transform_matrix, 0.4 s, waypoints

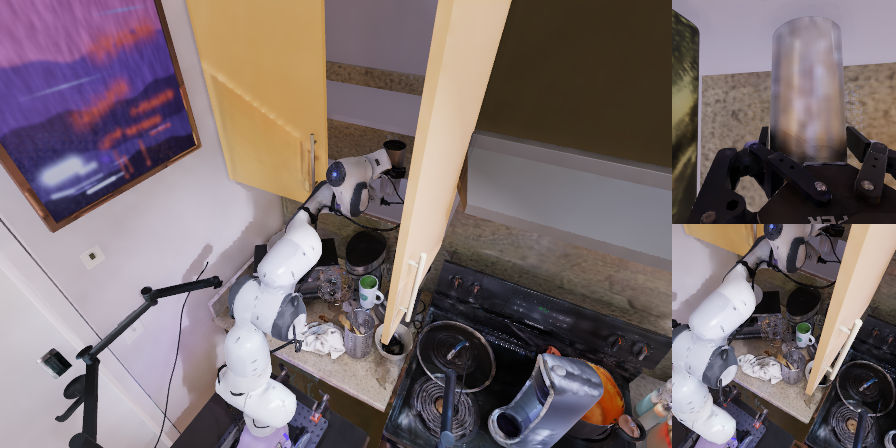R 761 -96 708, 91 -20 -36, 21 98 0, 83. Camera -270 -412 1354, 67 36 -66, 47 -88 0
matrix: -0.347 0.214 0.913 0.761 0.080 0.977 -0.199 -0.096 -0.934 0.004 -0.356 0.708; gripper: 0.083

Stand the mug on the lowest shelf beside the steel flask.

matrix: -0.330 0.188 0.925 0.651 0.065 0.982 -0.177 -0.079 -0.942 0.001 -0.336 0.709
